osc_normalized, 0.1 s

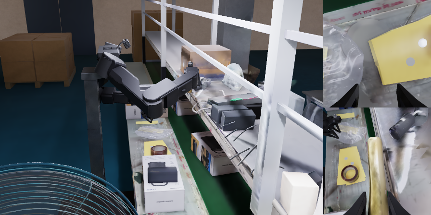R 429 -181 516, 13 73 -68, 99 -17 0, 25. L 257 231 165, 39 -11 -92, -25 -97 1, 44. Camera 50 -1820 1011, 13 93 -34, 99 -14 0

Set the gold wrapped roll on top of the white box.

[-0.143, 0.003, -0.080, 0.013, -0.006, -0.015, 1.00, 0.000, 0.000, 0.000, 0.000, 0.000, 0.000, 0.10]
